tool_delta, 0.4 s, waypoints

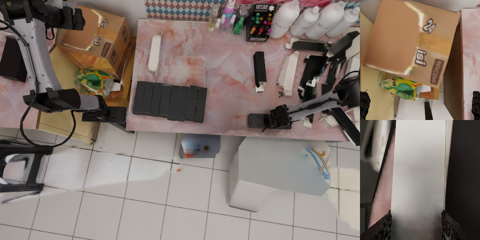R 823 942 347, 20 84 51, 95 -3 -33, 41. L -401 658 498, 1 87 50, 100 2 -5, 94. Camera 987, 0 98 19, 100 0 0

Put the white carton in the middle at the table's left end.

R541464443504498502498 L500500500
